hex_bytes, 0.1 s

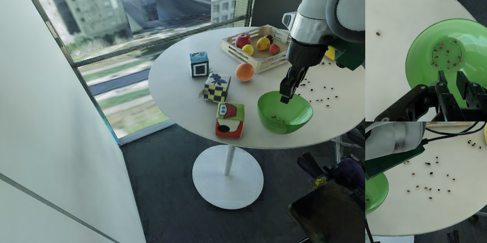R 263 360 407, 0 100 0, -68 0 -74, 22. Camera 471, -7 73 68, 100 10 0

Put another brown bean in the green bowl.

800800800800800800BE7
